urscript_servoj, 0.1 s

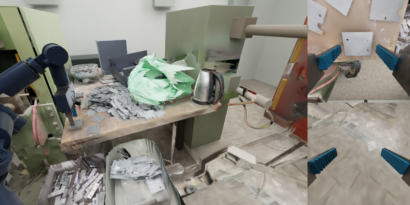R joints 123 -100 107 21 -57 -8 -142, 638 -430 -474, 74 -4 -68, -3 -100 2, 92. L joints -147 -18 122 -94 -82 117 24, 404 681 46, -1 -1 -100, -63 -78 1, 72. Torso joints 224. Base. Head 34 28. Camera 130 37 443, 73 49 -48, 55 -84 -1
servoj([2.1520, -1.7379, 1.8680, 0.3747, -0.9872, -0.1400, -2.4820]) # right
rq_move(0) # right
servoj([-2.5655, -0.3161, 2.1305, -1.6460, -1.4289, 2.0423, 0.4117]) # left
rq_move(56) # left
set_torso([0.224])
set_base([0.000, 0.000, 0.0000])
set_head([0.5939, 0.4869])

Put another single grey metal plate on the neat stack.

rq_move(3) # right
servoj([-2.5856, -0.3260, 2.1329, -1.6388, -1.4256, 2.0577, 0.4112]) # left
rq_move(60) # left
set_base([0.000, 0.000, -0.0001])
set_head([0.5926, 0.4870])
